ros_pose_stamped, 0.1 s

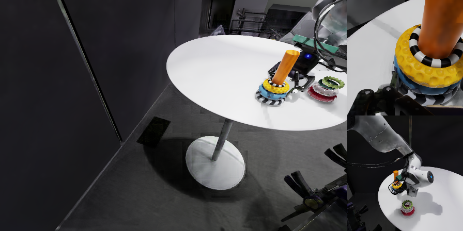R 545 -39 32, -7 76 -64, 100 8 -1, 86. Camera 272 544 403, 63 -30 -72, -43 -90 0
pose: {position: {x: 0.5447, y: -0.0394, z: 0.0321}, orientation: {x: -0.614, y: -0.666, z: -0.284, w: 0.314}}
gripper: {position: 0.0857}

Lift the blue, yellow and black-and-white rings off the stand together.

pose: {position: {x: 0.5435, y: -0.0395, z: 0.0344}, orientation: {x: -0.611, y: -0.668, z: -0.285, w: 0.316}}
gripper: {position: 0.0454}
